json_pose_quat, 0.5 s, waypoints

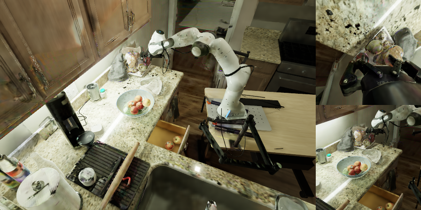R 712 -462 146, 40 -20 -90, 84 48 27, 88. Camera 439 1014 1027, 8 -71 -70, -99 -11 0
{"arm": {"position": [0.712, -0.462, 0.146], "rotation": [0.228, 0.509, 0.830, 0.021], "gripper": 0.088}}

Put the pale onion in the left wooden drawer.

{"arm": {"position": [0.750, -0.464, 0.075], "rotation": [0.214, 0.509, 0.833, 0.022]}}
